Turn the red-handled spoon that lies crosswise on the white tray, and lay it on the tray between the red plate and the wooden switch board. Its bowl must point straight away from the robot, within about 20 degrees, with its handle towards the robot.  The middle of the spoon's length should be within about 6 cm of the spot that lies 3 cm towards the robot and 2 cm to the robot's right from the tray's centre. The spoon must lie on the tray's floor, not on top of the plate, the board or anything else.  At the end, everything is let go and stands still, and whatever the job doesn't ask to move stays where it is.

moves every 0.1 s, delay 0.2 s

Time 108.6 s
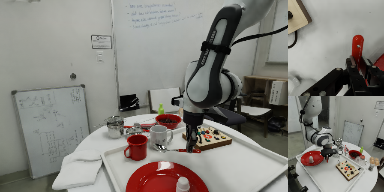C514 R544593386495600501486500401015e584434338

R499502501
R499501501
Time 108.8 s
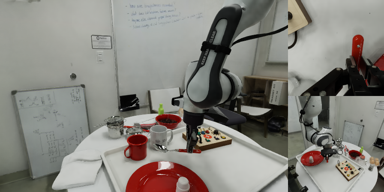C514 R544593386495600501487500401015e584434338

R499501501
R499501501
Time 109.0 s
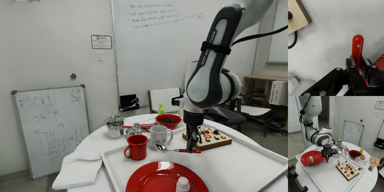C514 R544593386495600501487500401015e584434338

R499501501
R503501498500506500490
R506500495500512500490
R511500491500519500490
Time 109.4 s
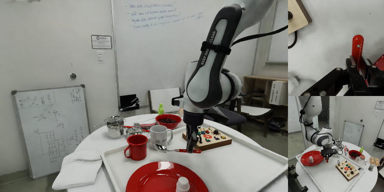C514 R544593386495600501486500401015e584434338

R514499487500524500490
R516497485501526500490
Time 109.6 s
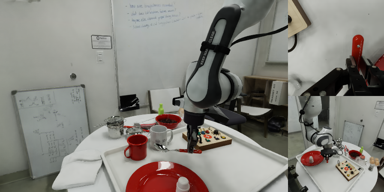C514 R545594386495600500479499402015e584434338

R517496484502528501490
R518495484503528501490
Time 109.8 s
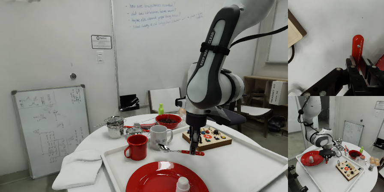C514 R547594384496600499468498405015e584434338

R518495484503529501490
R518496484503529500490
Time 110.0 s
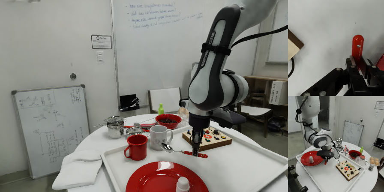C514 R550595382496600500455498411015e583433337

R518498485502529500490
R518501485502529500490
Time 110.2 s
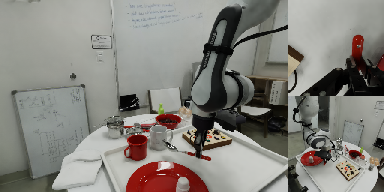C514 R552595379496600501443498418015e583432336

R518504485503529500490
R516510487503526500490
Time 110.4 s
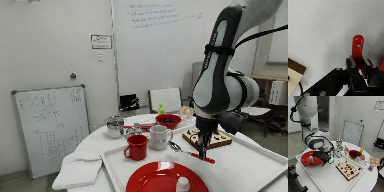C514 R556596377497600501430499429015e582432335

R513514489503522500490
R509517491502518501490
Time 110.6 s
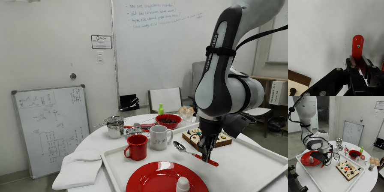C514 R558596375497600502423499436015e582432335

R504515494502513501490
R502516497502510501490
